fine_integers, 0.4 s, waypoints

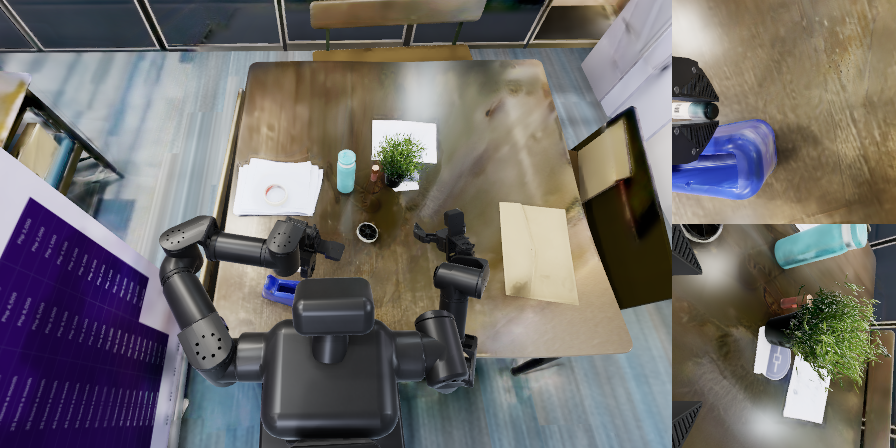R 479 -352 142, 79 19 -59, 25 -97 2, 108. L 309 64 121, -3 -1 -100, -94 35 3, 18. Camera -106 0 1255, 46 -2 -89, -3 -100 1
47927,-35159,14230,-26907,-3654,-13806,10780,30948,6404,12081,17708,-25531,-180,1770

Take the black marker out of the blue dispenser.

47927,-35159,14230,-26907,-3654,-13806,10780,33861,6373,7789,18328,-26767,-2060,539
